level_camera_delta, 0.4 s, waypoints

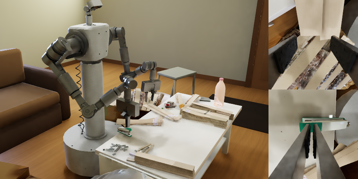R -44 836 1597, 0 100 0, -76 0 65, 4. L 125 857 2093, -11 99 6, -86 -6 -51, 55. Camera 912, 0 34 94, 100 0 0

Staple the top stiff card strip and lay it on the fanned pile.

R500500500500500500498 L504530503491496512499
